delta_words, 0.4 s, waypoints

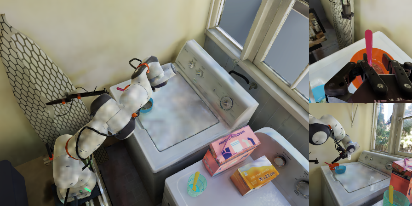R -155 1097 941, -78 62 10, 11 -2 99, 39. Camera 1178, 0 80 60, 100 0 0

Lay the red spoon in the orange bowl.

R right 60 up 81 near 15 tipnear 3 ccw 3 tipright 21 open 31
